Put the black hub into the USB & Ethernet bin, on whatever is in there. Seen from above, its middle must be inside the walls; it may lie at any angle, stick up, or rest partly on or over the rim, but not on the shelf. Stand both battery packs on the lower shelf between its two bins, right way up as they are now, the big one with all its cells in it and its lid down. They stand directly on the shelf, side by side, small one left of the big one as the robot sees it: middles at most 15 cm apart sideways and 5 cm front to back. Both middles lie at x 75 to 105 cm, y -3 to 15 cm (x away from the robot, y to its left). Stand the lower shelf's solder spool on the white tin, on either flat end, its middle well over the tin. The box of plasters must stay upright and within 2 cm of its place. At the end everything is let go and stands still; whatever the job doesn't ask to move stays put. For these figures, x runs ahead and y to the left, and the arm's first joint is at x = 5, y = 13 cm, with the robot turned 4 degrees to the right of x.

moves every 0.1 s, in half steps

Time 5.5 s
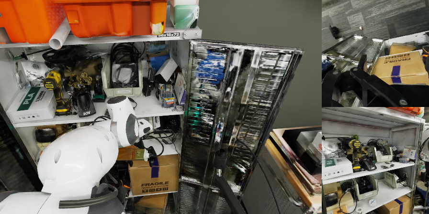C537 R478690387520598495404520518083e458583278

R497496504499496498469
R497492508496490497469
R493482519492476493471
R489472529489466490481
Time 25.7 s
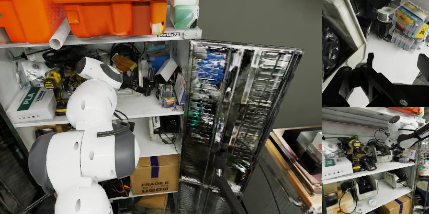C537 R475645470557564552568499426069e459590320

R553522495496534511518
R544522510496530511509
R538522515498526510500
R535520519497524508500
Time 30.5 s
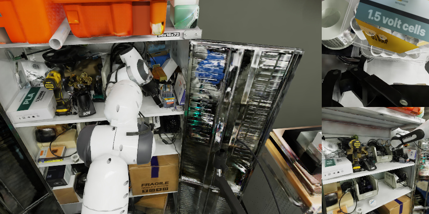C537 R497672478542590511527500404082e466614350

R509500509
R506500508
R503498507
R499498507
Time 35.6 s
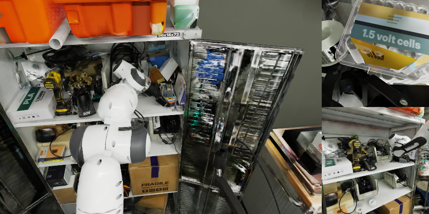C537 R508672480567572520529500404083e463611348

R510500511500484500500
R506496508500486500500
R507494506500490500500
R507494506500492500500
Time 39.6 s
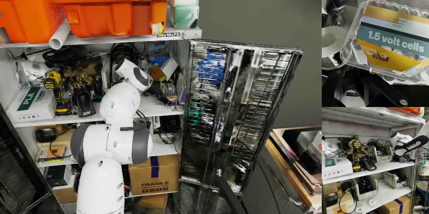C537 R509669481565572524534500406077e464610346

R499494503
hold
hold
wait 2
R499496498499496498490
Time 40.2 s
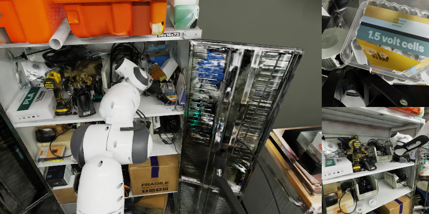C537 R509669481565572524535500406077e464610346

R498494496498494496490
R494486492497486495490
R491478485497480495490
R486472471499474494490
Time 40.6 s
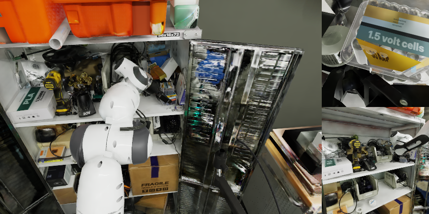C537 R508667482565572526540497408077e464608345

R482472457499470494490
R477478431499470494490
R475484408500472496490
R471492390501474497490
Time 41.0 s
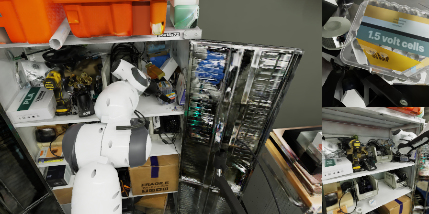C537 R506663476563570533550495414077e464601336

R468496378502476499490
R471500390503480501490
R469502386503482501490
R469504386504482503490
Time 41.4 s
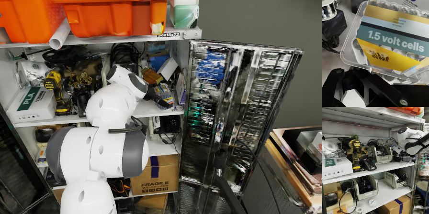C537 R503662463561570537557494418077e464592323

R471504399504484503490
R469508395504484503490
R465512393505482502490
R469512411505484502490
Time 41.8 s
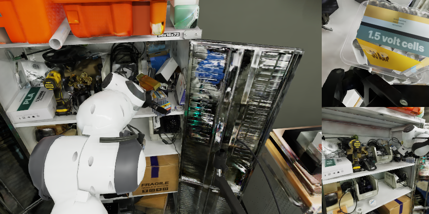C537 R499663451558570541563493422077e463587311

R466528412506484504490
R462542414506484504490
R467540429506486504490
R466554436506486504490
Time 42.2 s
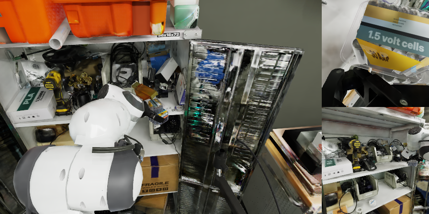C537 R495668442556571544568492427077e462585303

R465564444509486505490
R463566449509486505490
R461578454507488506490
R461582459507488506490
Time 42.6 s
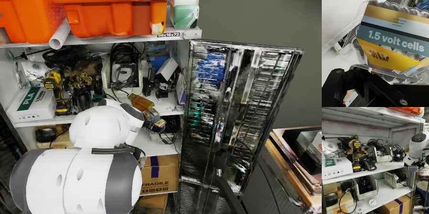C537 R491679437553570548572492432077e462584301

R459586464507488506490
R465570472506490508490
R464576475504490509490
R463580478504488509490
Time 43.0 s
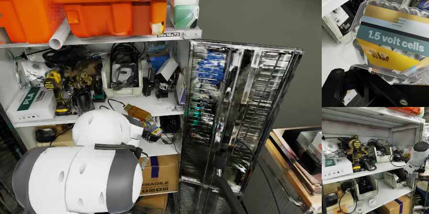C537 R487689433551569551576491436077e462585303

R458590476504488509490
R463580478504490509490
R461584478502490510490
R459586479502490510490
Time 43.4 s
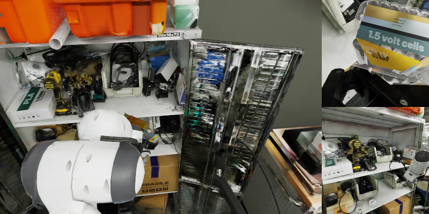C537 R483701432549568554580491440077e463586308

R455594479503488512490
R462578480503490512490
R461582483501490513490
R460584490501488511490
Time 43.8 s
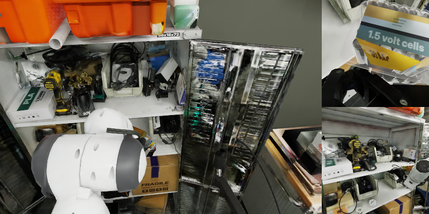C537 R480712430545568558583491445077e463588315

R456590496501486511490
R454598510501484511490
R454602519499484512490
R456600525499484512490
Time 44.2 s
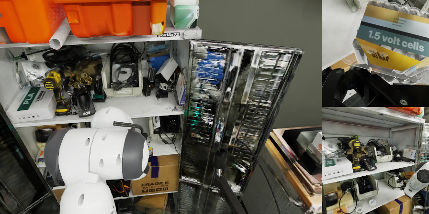C537 R476724432540568561587491452077e464593324

R460594538499484512490
R463588548499484512490
R469574547499488512490
R473566557499490512490
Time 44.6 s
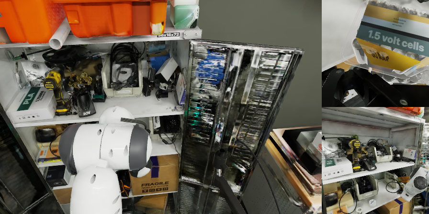C537 R473735441535568565591491460077e465600336

R475560565499490512490
R477548555497492512490
R480542560497492512490
R480538567495492513490
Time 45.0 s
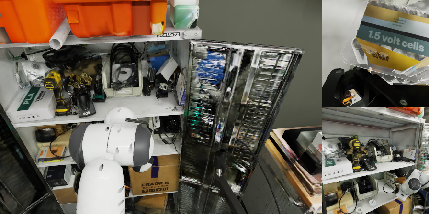C537 R471740452533567567592492463077e466607344

R482532557494492511490
R484534560493494510490
R485536553492496511490
R486536546492496511490
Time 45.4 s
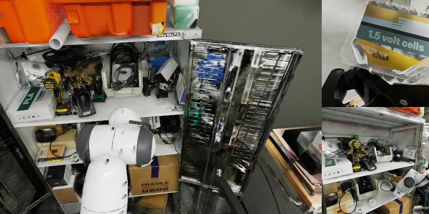C537 R471741463531566568593492465077e467614349

R486538537493496512490
R487538528493498512490
R489536518493498512490
R488532508492498511490
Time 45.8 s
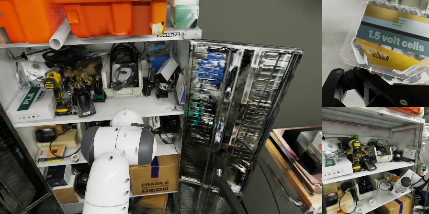C537 R471744470530566569594492466077e467619353

R487532500492498511490
R489532494492500511490
R488532493493500512490
R487532491493500512490
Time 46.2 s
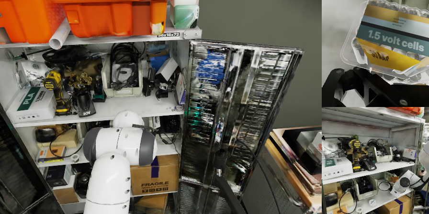C537 R471746472530566568594492467077e467622355

R488532488493500512490
R488530488493500512490
R487526486493500512490
R488522484492500511490
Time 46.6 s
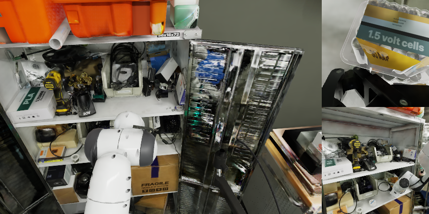C537 R471748473530567568594492467077e468624356

R487518482492500511490
R488516479493500510490
R486516480494500511490
R488516479494500511490
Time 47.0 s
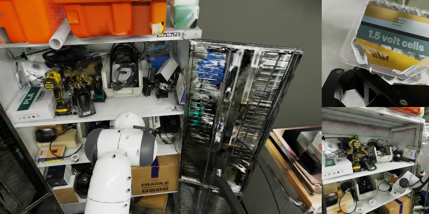C537 R471749473529568568594493467077e468625357

R489514481493500510490
R495510485497502508490
R496508486498502505490
R497506488
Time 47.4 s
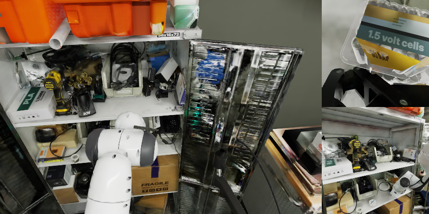C537 R470750472527569567594496467077e468625357

R498506490
R498506490
R498504490
R498504492
R498504492
R498504492
R498504492
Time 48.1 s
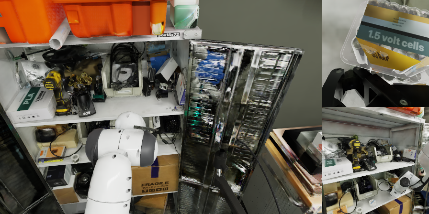C537 R470750472526570567594496467077e468625356

R498504492
R499504494
R498504496
R499504498
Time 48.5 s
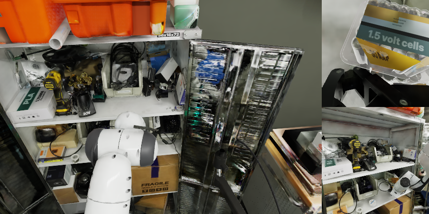C537 R470750471526570567594496467077e468624356

R499504498
R499504498
R500504500
R500504500
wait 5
R500502500
R500500500
R500500500500500500514
R500500500500500500506
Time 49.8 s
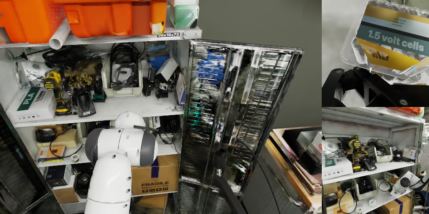C537 R470750471526570567594496467079e468624356

R500500500500500500506
hold
R503492507
R502490510
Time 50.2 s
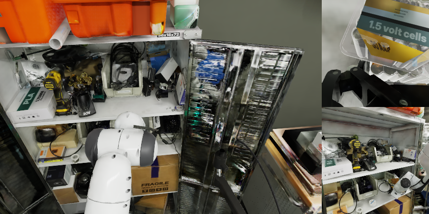C537 R469751470526570566594496467083e468624356

R502490510
R502492510
R502492508
R501496506
R502498504
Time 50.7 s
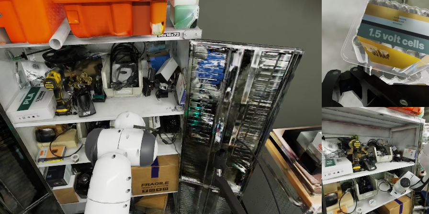C537 R469750471526570567594496467083e468624356

R498500496
R495500489
R489498472
R484496457
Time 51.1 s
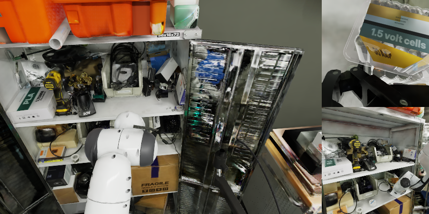C537 R469750470526570567594497467083e468623356

R480494439
R477490427
R473484424499502498500
R474478426499504498500
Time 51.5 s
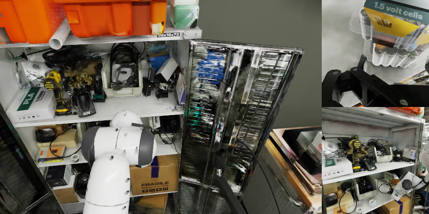C537 R465750463526570567594497467083e466619353

R475458446505514497500
R475438465509522496500
R477420484512532497500
R478412495514536496500
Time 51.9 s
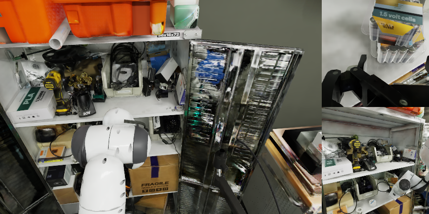C537 R461741462533565568590499457083e463613349

R485424496512532497500
R490440493507526497500
R502468486501518497500
R509488482496510497500
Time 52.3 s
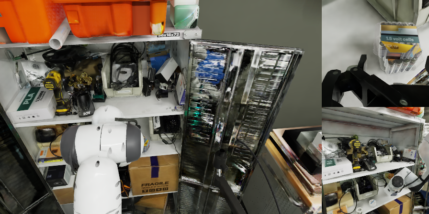C537 R458731464541560568584503446083e459609346

R510502480494506496500
R510506480494504496500
R509506481492504497500
R507506481492502497500
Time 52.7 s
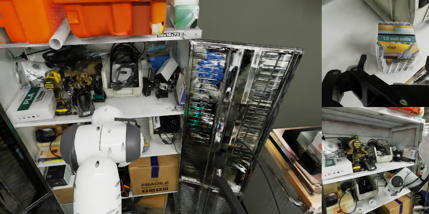C537 R459731463543561567583502445083e458609346

R504502485495502498500
R504500489
R502498495
hold
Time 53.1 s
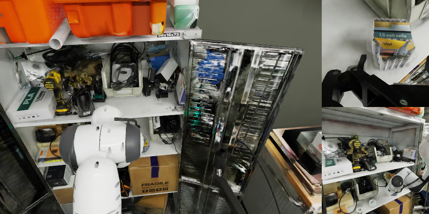C537 R459732461544562565583500444083e458608345

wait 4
R503504505
R505508511
R515514524500502500500
R521520536500504500500
